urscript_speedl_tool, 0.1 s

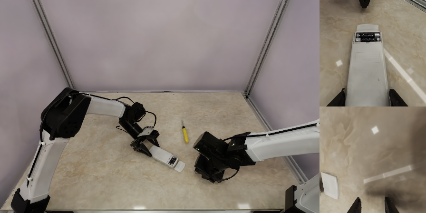R 156 625 335, -25 93 25, 83 34 -44, 29. L -34 622 443, 68 60 -43, -54 0 -84, 53. Camera 644, 0 64 77, 100 1 0

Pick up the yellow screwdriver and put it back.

speedl(in_tool([0.062, -0.040, -0.027, -0.10, 0.28, -0.44]), a=5) # right
rq_move(167) # right
speedl(in_tool([0.000, 0.000, 0.000, 0.00, 0.00, 0.00]), a=5) # left
rq_move(222) # left
